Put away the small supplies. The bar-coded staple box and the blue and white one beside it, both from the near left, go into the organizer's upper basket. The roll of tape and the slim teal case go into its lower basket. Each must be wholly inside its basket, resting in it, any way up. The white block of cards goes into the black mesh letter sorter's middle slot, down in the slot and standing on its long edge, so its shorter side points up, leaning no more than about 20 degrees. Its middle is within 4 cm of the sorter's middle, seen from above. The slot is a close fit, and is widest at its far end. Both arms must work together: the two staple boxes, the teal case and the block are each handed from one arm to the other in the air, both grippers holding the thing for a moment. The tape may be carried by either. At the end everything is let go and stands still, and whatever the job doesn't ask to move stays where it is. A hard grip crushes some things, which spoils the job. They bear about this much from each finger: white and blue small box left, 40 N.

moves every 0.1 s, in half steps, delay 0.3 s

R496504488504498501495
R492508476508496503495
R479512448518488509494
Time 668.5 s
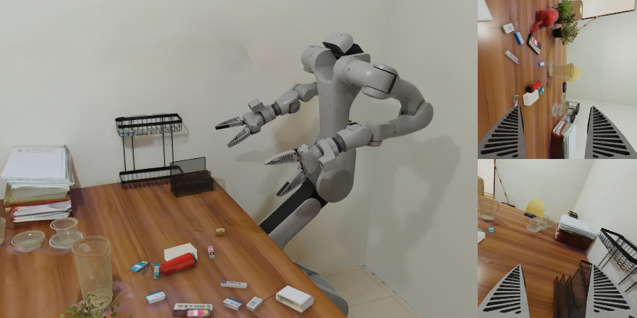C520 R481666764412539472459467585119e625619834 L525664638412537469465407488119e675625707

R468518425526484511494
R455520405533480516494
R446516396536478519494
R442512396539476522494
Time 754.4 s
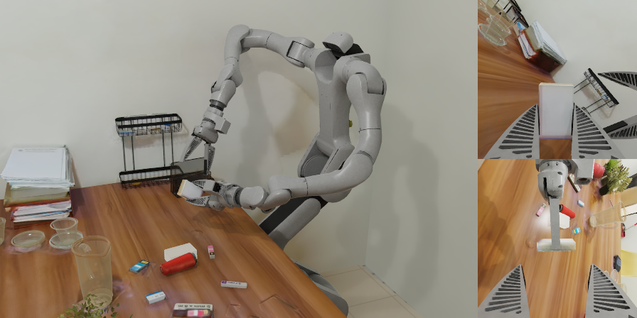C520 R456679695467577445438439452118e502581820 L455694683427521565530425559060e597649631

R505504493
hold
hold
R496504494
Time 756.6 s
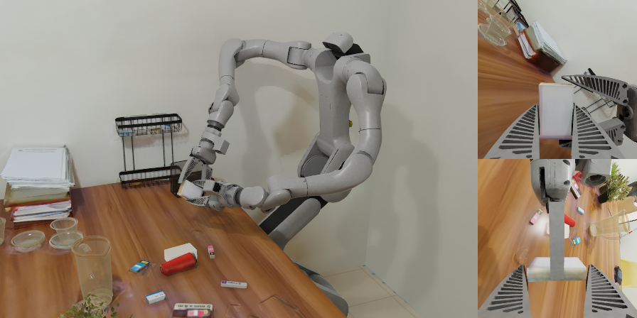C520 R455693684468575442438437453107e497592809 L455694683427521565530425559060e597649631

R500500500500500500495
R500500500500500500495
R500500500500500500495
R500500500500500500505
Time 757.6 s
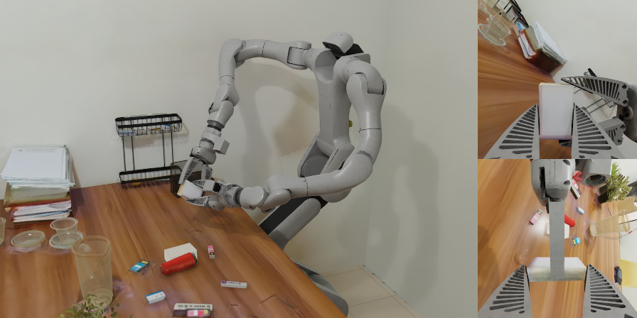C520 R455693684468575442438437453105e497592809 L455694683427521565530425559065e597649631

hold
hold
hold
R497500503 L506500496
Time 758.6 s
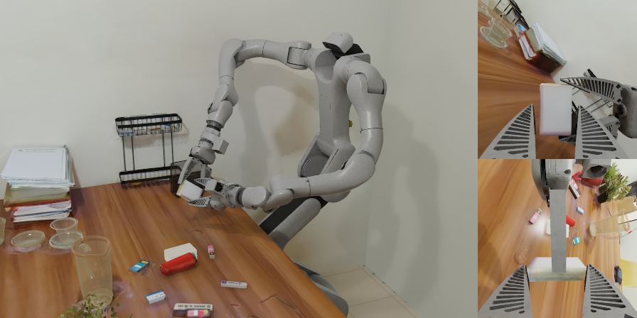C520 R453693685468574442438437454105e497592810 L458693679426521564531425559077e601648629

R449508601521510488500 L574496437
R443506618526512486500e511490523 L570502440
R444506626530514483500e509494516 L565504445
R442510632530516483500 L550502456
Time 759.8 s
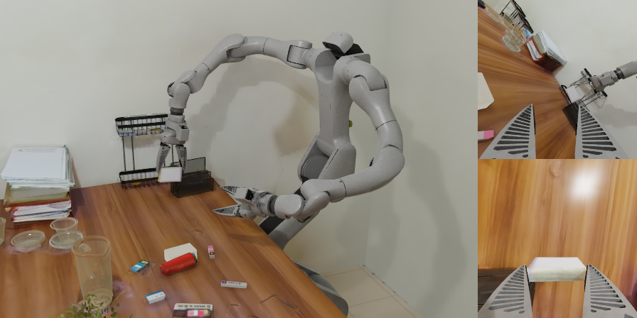C520 R425701751490599493414488451105e497589809 L481690656427521565530425559077e619638621

R489508536510502495500
R498506518505502498500
R499504508
R501502503
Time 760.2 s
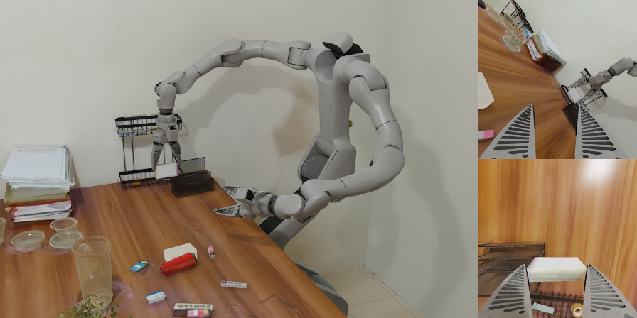C520 R421702764496600504411498454105e495592803 L481690656427521565530425559077e619638621

R501500504
R501500504
R501500504
R499500504
R499500504
R499500504
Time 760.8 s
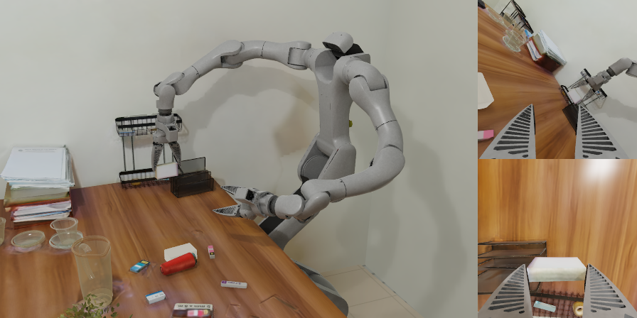C520 R421703765496600505411499455105e494593802 L482690656427521565530425559077e619638621

hold
hold
R500500500500498500490
R502502501
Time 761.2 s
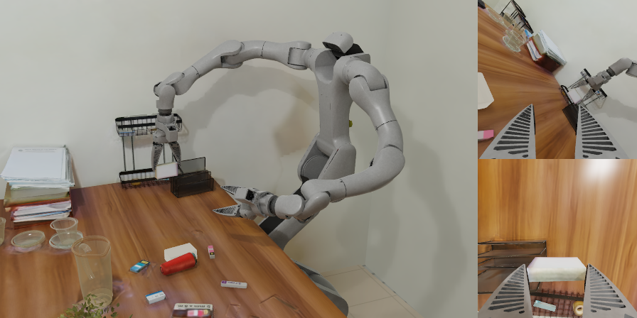C520 R421703765496600505411499455105e494593802 L482690656427521565530425559077e619638621

hold
R501504498498496499490
R499504497
R501506498e498492493
R501508498e496490492
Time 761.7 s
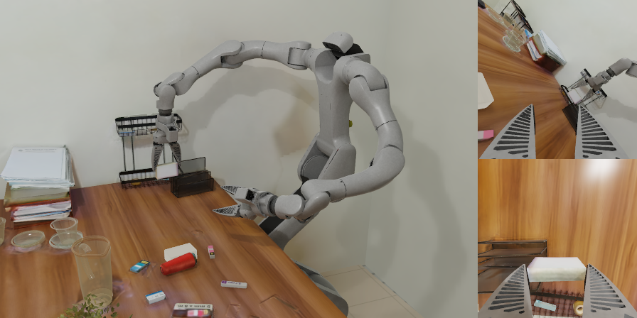C520 R421703765496600505411499454105e494593802 L482690656427521565530425559077e619638621

R497500490
R496500488
R499502491
R501504492
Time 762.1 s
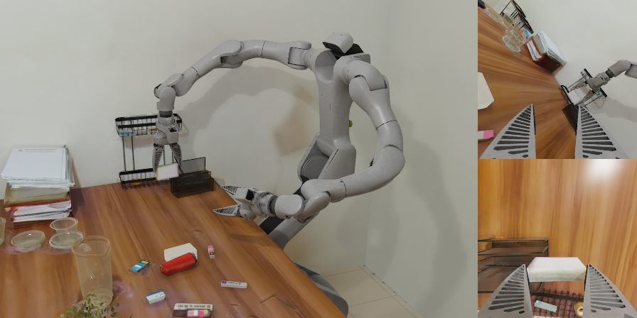C520 R421705766496600505412499453105e494592802 L482690656427521565530425559077e619638621

R503508492
R503508492
R503508492
R503506492
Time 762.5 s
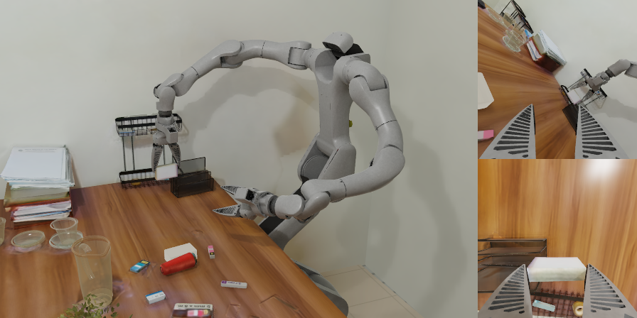C520 R420705766496600505412499453105e494592802 L482690656427521565530425559077e619638621

R503506491e497492490
R503506491e497490490
R503504491
R503506491
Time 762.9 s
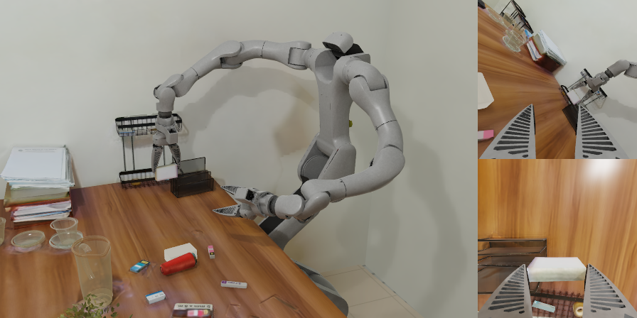C520 R420706766496600505411499454105e494592801 L482690656427521565530425559077e619638621

R503504491
R503504491
R505506493
R505506493
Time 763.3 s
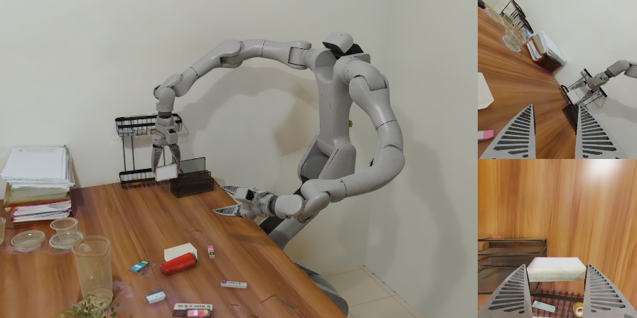C520 R420706766496600505412499453105e494591801 L482690656427521565530425559077e619638621

R505504493
R503504491
R503504491
R505506493
R505506493
R505504493
R505504493
R505506493
R503504492
R503500492
R505494493
R505488493
R503484492
R500482494
R502488494
R502496494496502499490
R502498494
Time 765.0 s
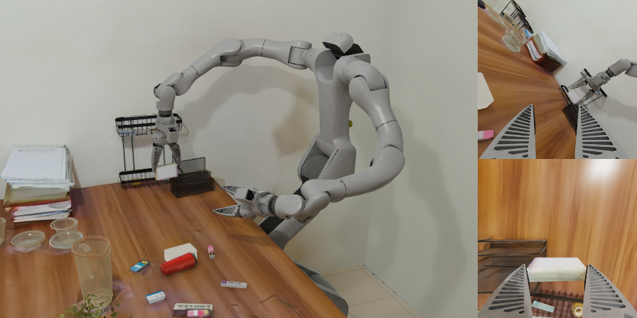C520 R421704765496600505412499452105e494590801 L482690656427521565530425559077e619638621

R501500496e498494495
R505500493e498494493
R499496491
R498496489
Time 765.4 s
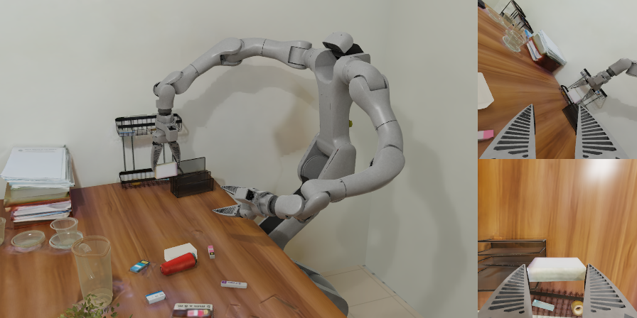C520 R421704766497600504411499454105e494589801 L482690656427521565530425559077e619638621

hold
hold
hold
hold
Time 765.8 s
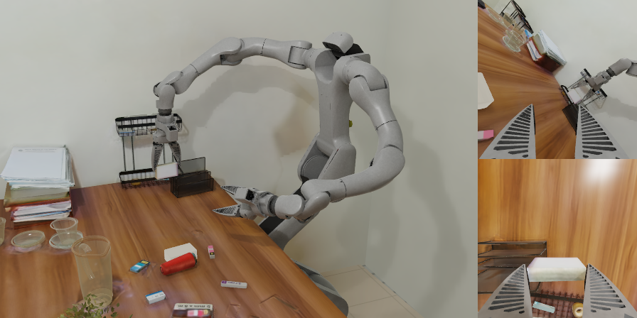C520 R421703765497600504412499453105e494589801 L482690656427521565530425559077e619638621

hold
hold
hold
hold
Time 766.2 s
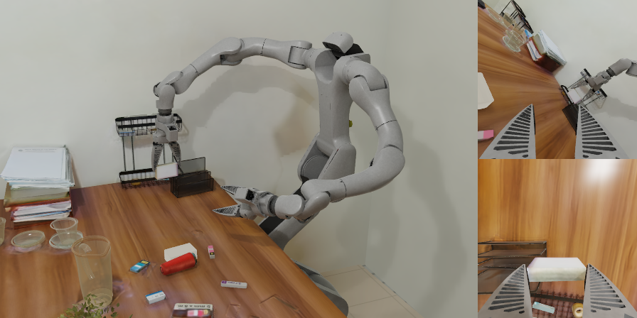C520 R421703764497600503412499453105e494589801 L482690656427521565530425559077e619638621

hold
R500502500
R500504500
R502506501
R502508501
R504510501
R504510501
R504510501
R502510501e497498490
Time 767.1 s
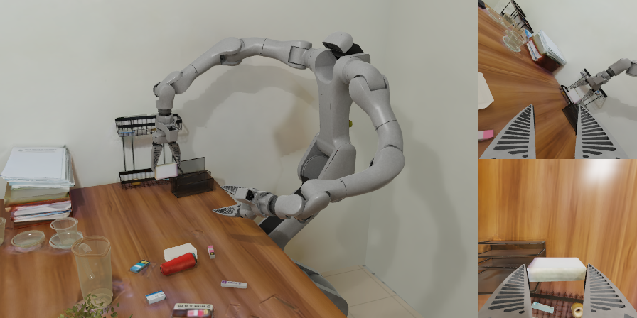C520 R420704764496600503412498453105e494589801 L482690656427521565530425559077e619638621

R502510501e497496490
R497502497
R499502496
R500506500
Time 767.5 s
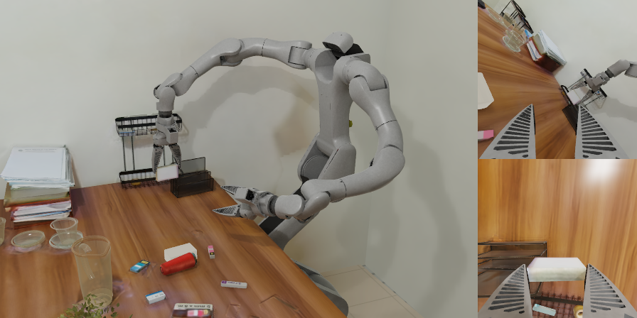C520 R421706765497600504412499453105e494589800 L482690656427521565530425559077e619638621

R502506501
R502506501
R502506501
R504506501
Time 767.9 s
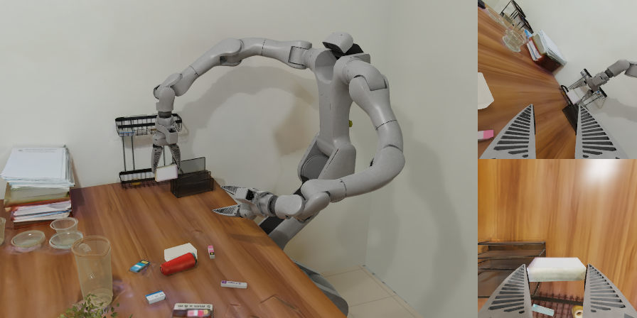C520 R420706764496600503412498453105e493589800 L482690656427521565530425559077e619638621

R504504499
R504504499
hold
hold
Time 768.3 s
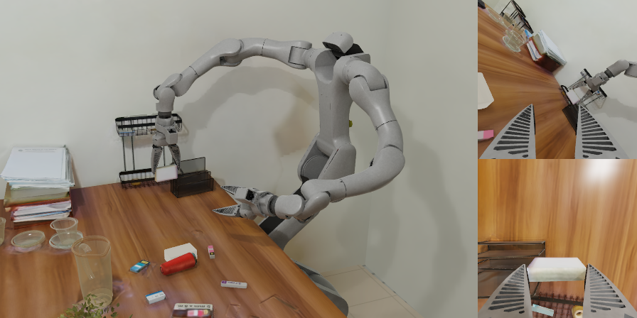C520 R421706764497600503412499453105e493589800 L482690656427521565530425559077e619638621

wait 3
R499504502
R499508502
R499516502
R499522502
R500522500
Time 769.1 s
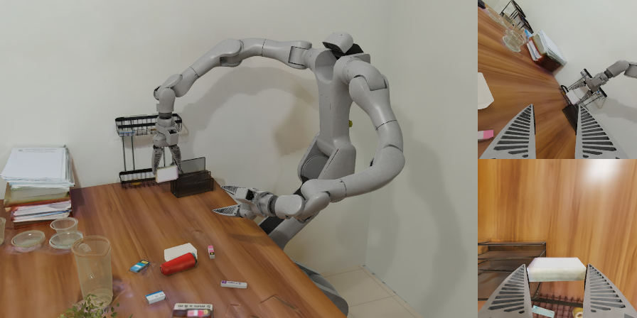C520 R421707765497600504412499453105e493590799 L482690656427521565530425559077e619638621

R501520496
R501514496
R501510496503498499490
R499508496
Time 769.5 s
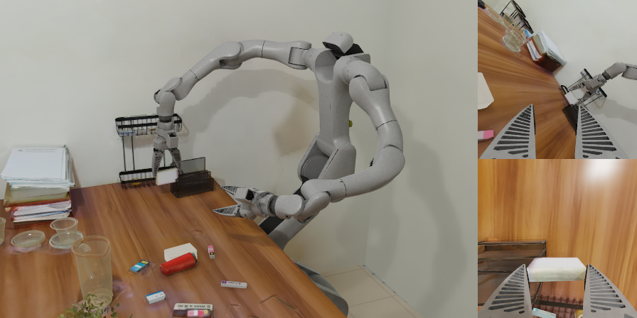C520 R421712766497600504411499454105e493592799 L482690656427521565530425559077e619638621

R502508494
R503508497
R503506499
R501506498
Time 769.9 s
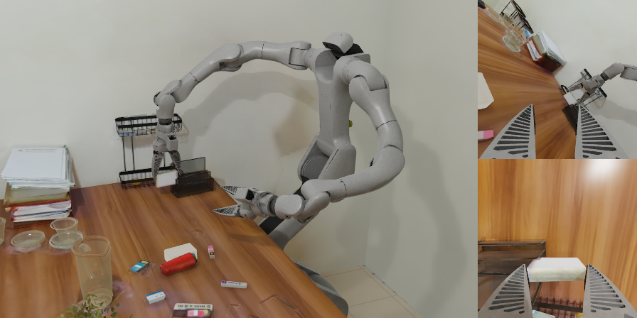C520 R421714766497600505412500453105e493594798 L482690656427521565530425559077e619638621

R501506498
R501508496
R501508496
R504514499
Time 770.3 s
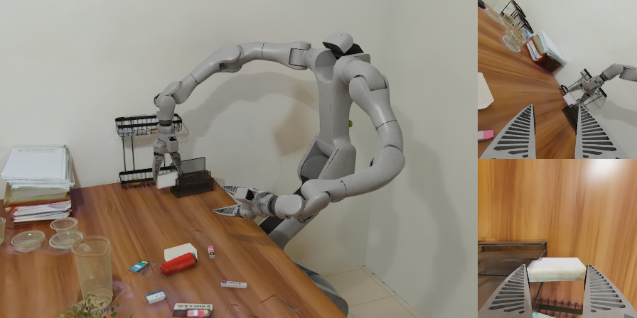C520 R421715766497600505411500453105e493595797 L482690656427521565530425559077e619638621

R506518502
R512526507
R517534512
R523536519
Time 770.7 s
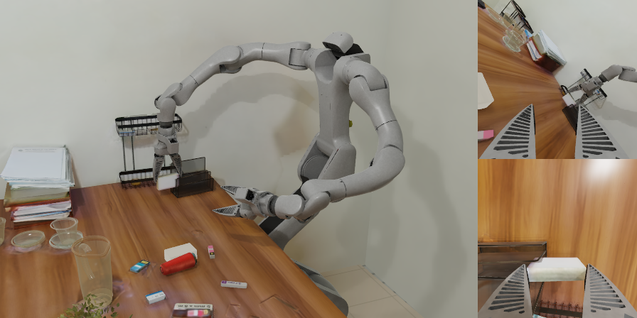C520 R422718766497600505412500453105e494596798 L482690656427521565530425559077e619638621

R524534521
R517524519
R510516514
R504508512
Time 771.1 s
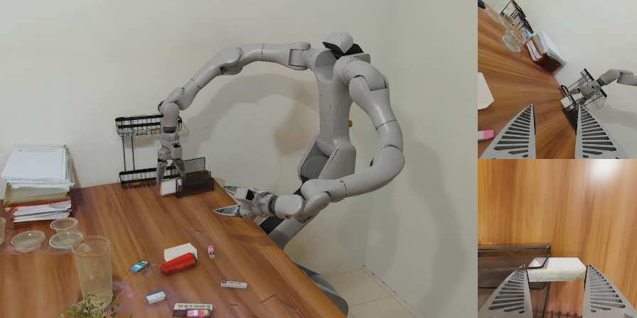C520 R426724767497600504412500453105e494597800 L482690656427521565530425559077e619638621

R503504510
R499502508500500500514
R497500508499500502505
R498500506
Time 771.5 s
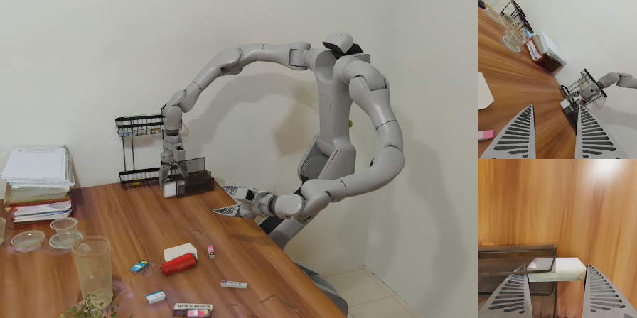C520 R428726769498600504412500453105e495598801 L482690656427521565530425559077e619638621

R499498504
R494496504
R497498503
hold
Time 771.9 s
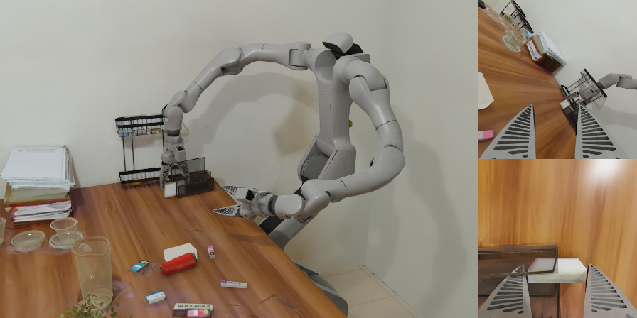C520 R428727769497600503412499453109e495598802 L482690656427521565530425559077e619638621

hold
R501498503
R507498505502500501500
R512498507
